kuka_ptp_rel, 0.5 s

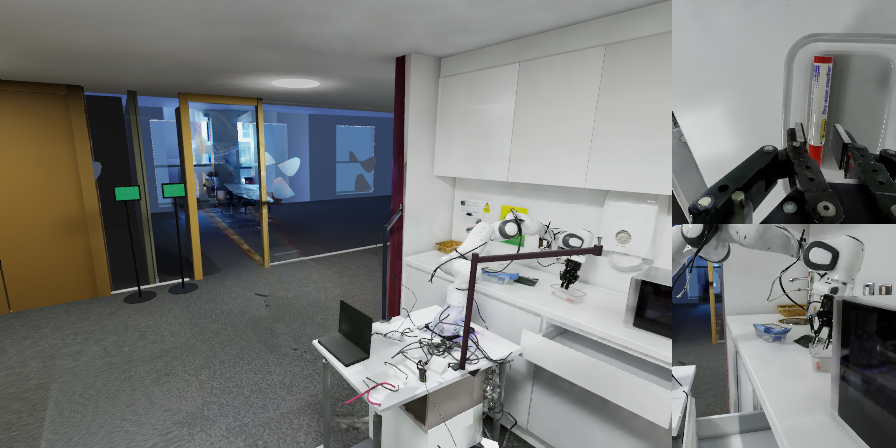R joints -1 42 -29 -73 17 94 75, 615 -235 68, -27 7 -96, 93 -25 -28, 28. Camera -1462 -1264 862, 47 85 -22, 87 -49 0

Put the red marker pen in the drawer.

PTP_REL {A1 -0.22, A2 1.37, A3 1.10, A4 -2.10, A5 0.11, A6 3.75, A7 -0.13}
GRIP(28.2)
